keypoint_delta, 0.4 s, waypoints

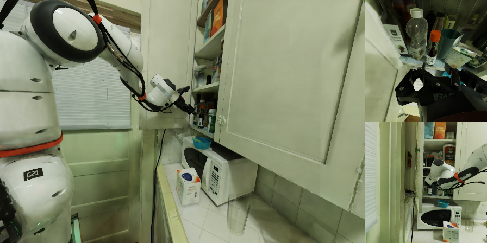R 74 47 814, 73 56 38, 47 -1 -88, 66. Camera 515, 1 13 99, 100 -7 0

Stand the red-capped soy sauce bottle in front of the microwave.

R506496504502494500499497509
